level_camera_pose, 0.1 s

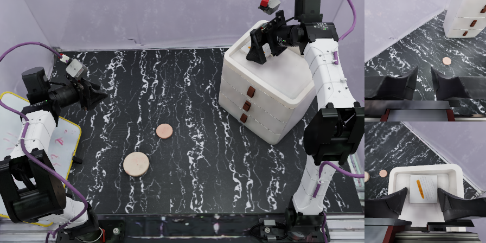R 218 689 677, -57 58 58, 72 2 69, 90. L -281 749 567, 71 27 65, 68 -2 -74, 40. Camera 950, -3 86 51, 100 3 0
R555672419443558558572502569090 L430687392571527565568498426040

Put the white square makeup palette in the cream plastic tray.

R554663418443557559572501569089
